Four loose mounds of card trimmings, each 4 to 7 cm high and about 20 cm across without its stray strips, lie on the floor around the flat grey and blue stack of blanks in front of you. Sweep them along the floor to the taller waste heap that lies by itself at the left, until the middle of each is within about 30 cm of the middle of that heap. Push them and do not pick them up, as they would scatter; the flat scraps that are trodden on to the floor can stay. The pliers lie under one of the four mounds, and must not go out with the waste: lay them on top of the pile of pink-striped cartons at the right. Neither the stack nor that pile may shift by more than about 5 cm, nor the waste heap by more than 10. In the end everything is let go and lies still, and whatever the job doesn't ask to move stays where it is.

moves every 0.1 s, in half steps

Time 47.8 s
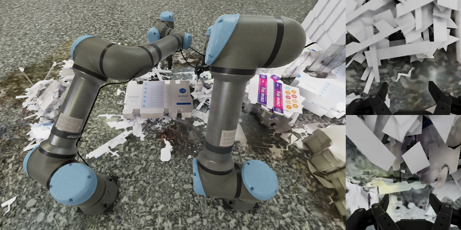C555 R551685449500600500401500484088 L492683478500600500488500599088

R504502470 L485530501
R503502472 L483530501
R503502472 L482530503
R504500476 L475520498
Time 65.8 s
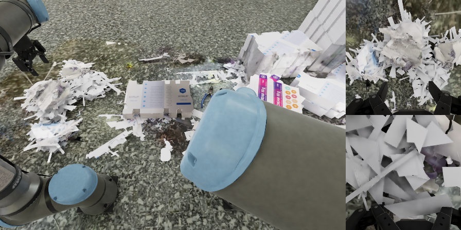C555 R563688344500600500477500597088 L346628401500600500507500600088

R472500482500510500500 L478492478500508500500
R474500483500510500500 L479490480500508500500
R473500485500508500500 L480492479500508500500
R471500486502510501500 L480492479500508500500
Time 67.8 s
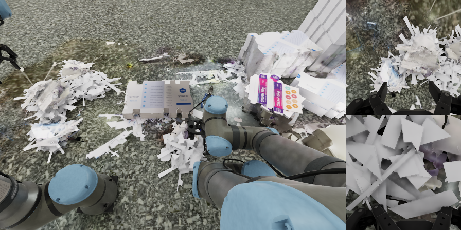C555 R536688334500600500496500600088 L327621381500600500532500595088

R468498502
R465498503
R465498503
R466498501500502500500
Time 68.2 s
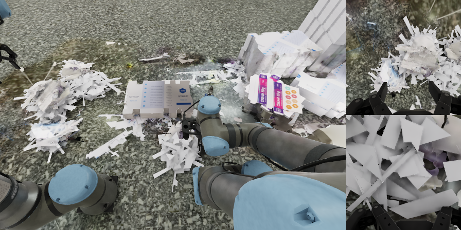C555 R531688334500600500497500600088 L327620381500600500532500595088

R466498501
R468498502
R472500503
R474500502
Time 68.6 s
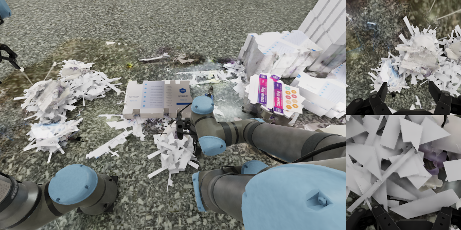C555 R525689334500600499497501600088 L327620381500600500532500595088

R477498501
R477498501
R480498502
R482498503
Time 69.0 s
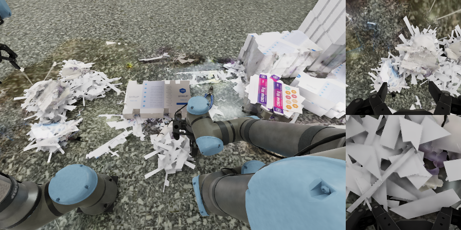C555 R522689334500600499497501600088 L327620381500600500532500595088

R484498503
R484498503
R485498501
R487498502
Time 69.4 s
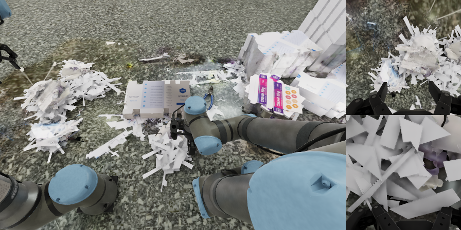C555 R519689334500600499497501600088 L327620381500600500532500595088

R487498502
R489498503
R489498503
R491498501
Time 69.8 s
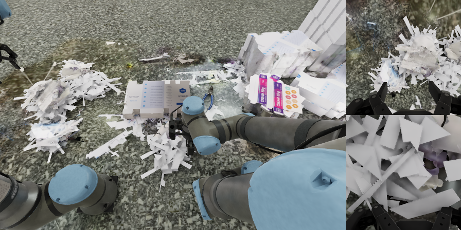C555 R517689334500600499497501600088 L327620381500600500532500595088

R491498503
R493498502
R493498502
R493498502
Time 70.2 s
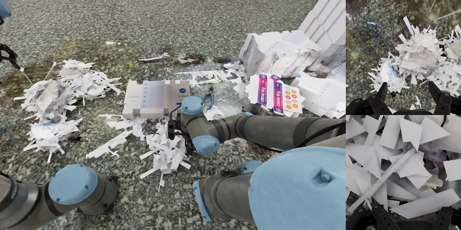C555 R517688334500600499497501600088 L327620381500600500532500595088

R491498503
R493500502
R493498502
R493498502
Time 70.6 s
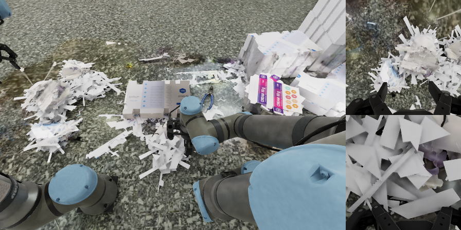C555 R516688334500600499497501600088 L327620381500600500532500595088

R491498501
R491500501
R493498502
R495498503
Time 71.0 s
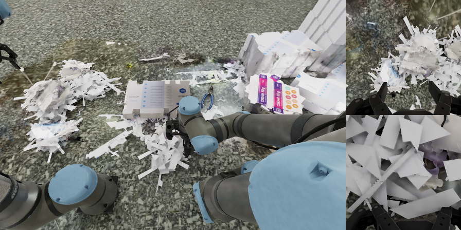C555 R515689334500600499497501600088 L327620381500600500532500595088

R497498503
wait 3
R487498502
R475498500
R466500499
